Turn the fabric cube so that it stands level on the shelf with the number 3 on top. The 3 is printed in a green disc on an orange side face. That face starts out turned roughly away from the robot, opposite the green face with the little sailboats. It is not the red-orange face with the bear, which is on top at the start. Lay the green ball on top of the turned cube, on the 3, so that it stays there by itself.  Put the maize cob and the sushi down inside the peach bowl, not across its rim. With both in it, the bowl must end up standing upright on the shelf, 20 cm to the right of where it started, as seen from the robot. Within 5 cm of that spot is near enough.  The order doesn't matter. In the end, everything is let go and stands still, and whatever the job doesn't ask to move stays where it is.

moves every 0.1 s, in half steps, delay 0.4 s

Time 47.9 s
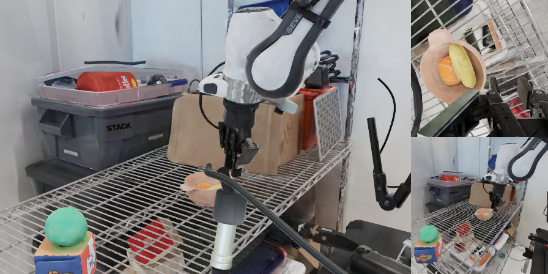C516 R515585467492598517540519411030e587448396

done
